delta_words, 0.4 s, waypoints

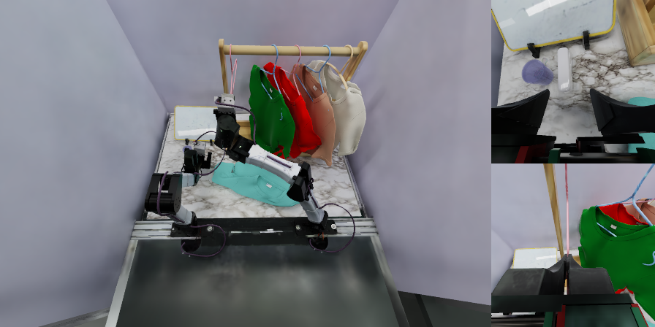R -64 551 572, 9 -8 99, 100 -1 -9, 4. L -264 905 547, 0 46 89, 98 18 -10, 90. Camera 952, 0 87 49, 100 0 0

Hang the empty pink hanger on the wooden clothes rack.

R right 27 up 46 near 11 tipnear 1 ccw 11 tipright 1 close 4 L right 0
